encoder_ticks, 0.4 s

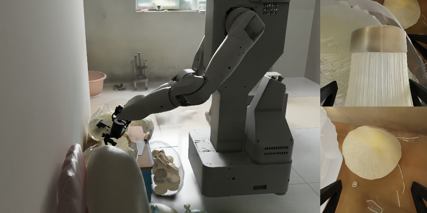R joints -25 0 23 41 -18 -19 10, 716 14 30, 62 43 -66, 37 -90 -24, 89. L joints 49 36 -79 -70 83 42 -15, 665 163 115, 32 -21 -93, -36 -93 9, 89. Camera 552 1806 921, -8 -94 -34, -100 9 0
1764,2049,2312,2516,1845,1833,2167,89,2606,2460,1152,1254,2989,2528,1883,89

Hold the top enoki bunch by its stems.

1689,2082,2318,2396,1851,1880,2180,89,2633,2448,1103,1269,3007,2506,1887,41
